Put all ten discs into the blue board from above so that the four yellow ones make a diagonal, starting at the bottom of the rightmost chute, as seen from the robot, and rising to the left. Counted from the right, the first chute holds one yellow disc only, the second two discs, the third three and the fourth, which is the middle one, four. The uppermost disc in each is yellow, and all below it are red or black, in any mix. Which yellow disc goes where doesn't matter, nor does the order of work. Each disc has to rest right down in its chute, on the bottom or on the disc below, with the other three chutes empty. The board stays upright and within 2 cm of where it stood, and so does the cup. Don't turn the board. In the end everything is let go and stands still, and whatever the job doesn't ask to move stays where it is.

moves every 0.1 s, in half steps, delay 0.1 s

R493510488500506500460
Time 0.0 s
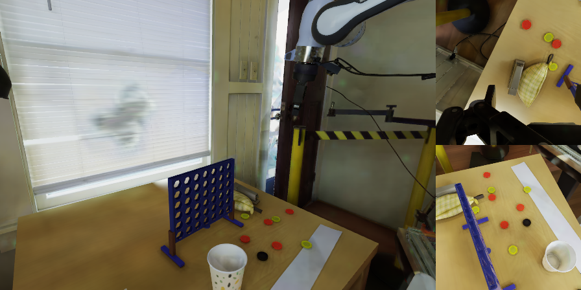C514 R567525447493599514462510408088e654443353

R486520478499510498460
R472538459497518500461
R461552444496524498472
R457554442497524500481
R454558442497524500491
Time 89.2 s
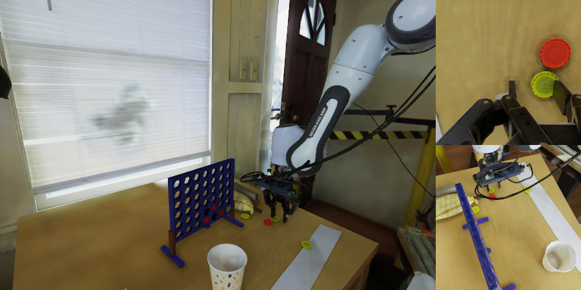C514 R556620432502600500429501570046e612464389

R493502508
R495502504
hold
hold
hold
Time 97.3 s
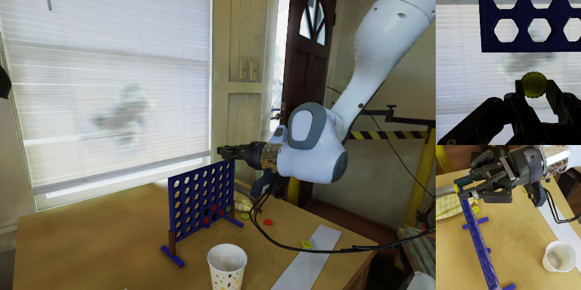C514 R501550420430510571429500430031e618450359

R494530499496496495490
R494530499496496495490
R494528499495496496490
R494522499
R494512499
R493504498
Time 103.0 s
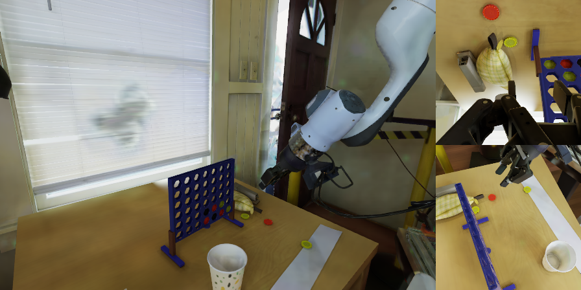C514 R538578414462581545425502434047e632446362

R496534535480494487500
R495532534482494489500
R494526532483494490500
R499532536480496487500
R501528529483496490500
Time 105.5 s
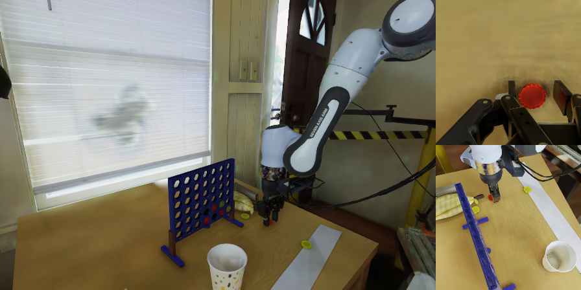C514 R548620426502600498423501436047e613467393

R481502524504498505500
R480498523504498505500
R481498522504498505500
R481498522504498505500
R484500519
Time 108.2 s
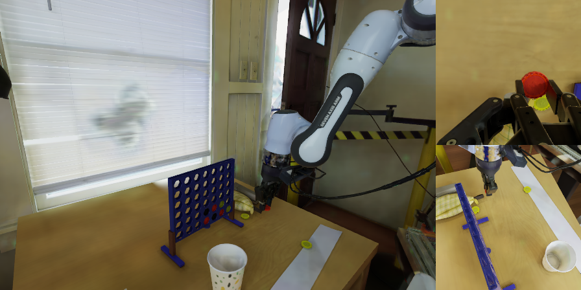C514 R542604429488599512426499433031e618458384

R477384435535502531490
R477412442526504525490
R473428450521504524490
R477446465518506521490
R468446467520506523490
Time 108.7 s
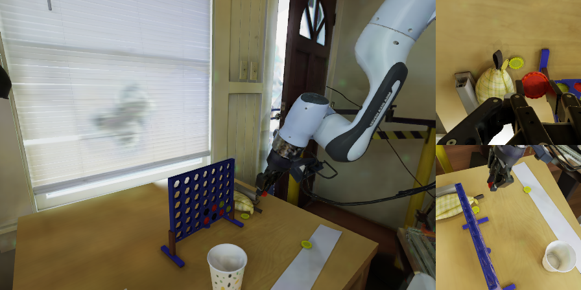C514 R536586420471590532428501431031e624450369

R466450478518506521490
R446434475525504526490
R430420473533504531490
R415406466539504539490
R405398459542502543490
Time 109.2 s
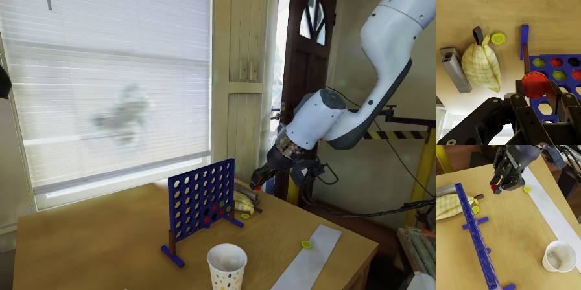C514 R528577414459580544428501430031e626448364

R403394453542500546490
R402396456541500545490
R405396459539500546490
R402400468539498546490
R396404475539496546490
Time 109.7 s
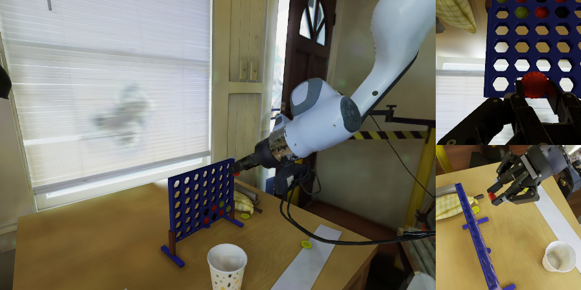C514 R509560405441552562428502430031e627447357

R404430494534496542490
R413458507529496536490
R428484517523498530490
R440498517517498522490
R453510510512496519490
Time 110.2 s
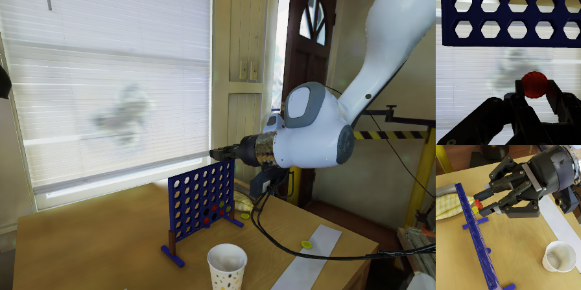C514 R496548405432524570429503430031e621448355

R462514506508496517490
R468516504505496514490
R474516502505496514490
R474514502504496512490
R479510498503496510490
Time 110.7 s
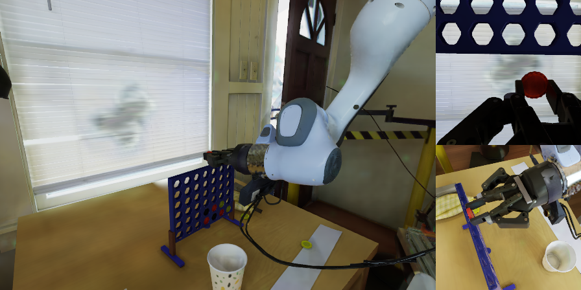C514 R491551407431516570429503430031e614451357

R480510497502496509490
R484512495500496507490
R485508494499496508490
R485504494498496507490
R485500494498496507490
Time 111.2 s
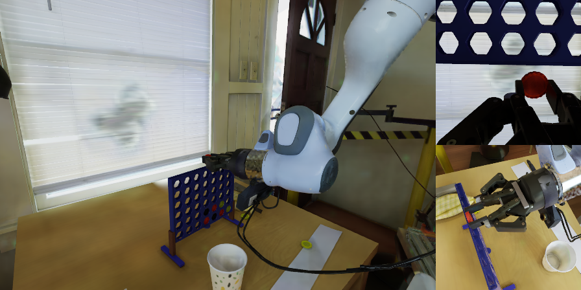C514 R491554408430514571429503430031e611453357

R487498492498496507490
R487498492498496507490
R488498494499496506490
R489500496
R494500499
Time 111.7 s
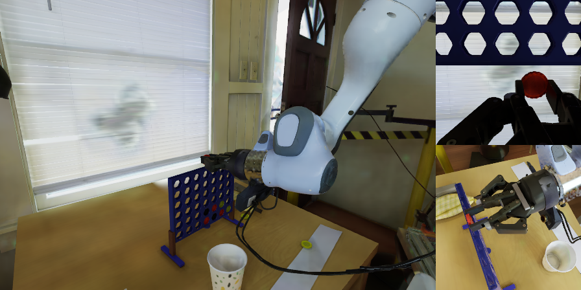C514 R489553407429513569430501429031e611453357

hold
R501500504
R501500504
hold
hold
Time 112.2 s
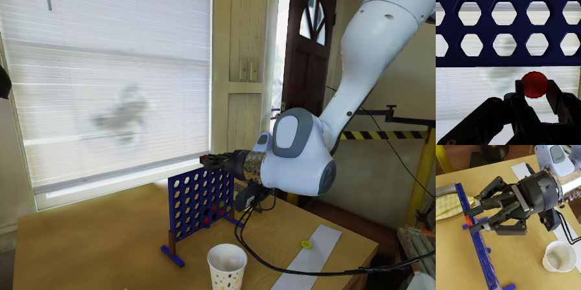C514 R489553407429512569430500428031e610454358

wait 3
R500506500
R500512500
R500518500
R500518500
R500514500
R498508501
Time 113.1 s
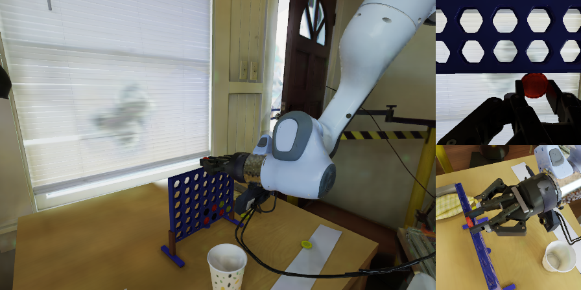C514 R489556407429513569430501428031e609454358

hold
hold
hold
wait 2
R500500500498500501515
R500498500500500500515
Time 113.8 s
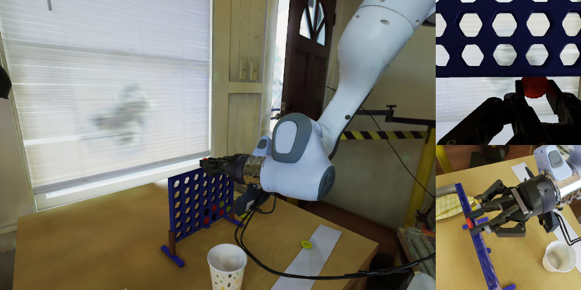C514 R489556407429512569430500428031e608455358

R500500500500500500515
R500500500500500500509
R503486498
R506472495
R530464480494502495500
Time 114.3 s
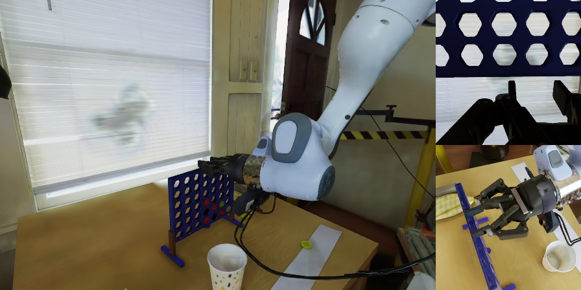C514 R489556407429512569430500428046e609454358

R558460464490502490500
R565466464489504486500
R588484464484504479500
R602504469480504473500
R610520473477504470500
